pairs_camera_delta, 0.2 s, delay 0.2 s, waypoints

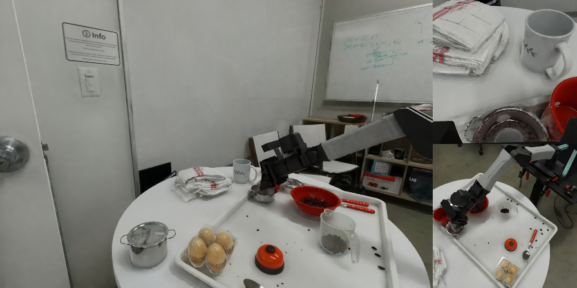R 188 164 819, -57 38 73, 73 -17 66, 35. Camera 424, 1 -97 -25

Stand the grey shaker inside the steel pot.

position x=+1 y=-5 z=+0 rotation rx=+0.1 ry=+0.3 rz=+0.1 grip=-12
